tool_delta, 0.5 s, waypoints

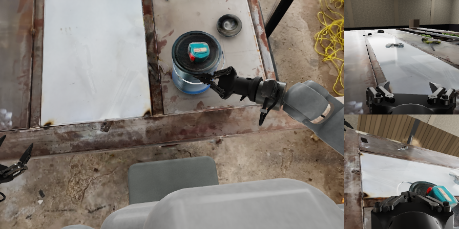R 72 668 323, -84 38 39, 25 -37 90, 4. L -459 711 133, 27 26 93, 96 1 -28, 89. Camera 848, 0 96 29, 100 0 0

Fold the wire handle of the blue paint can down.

R471482502507505513512
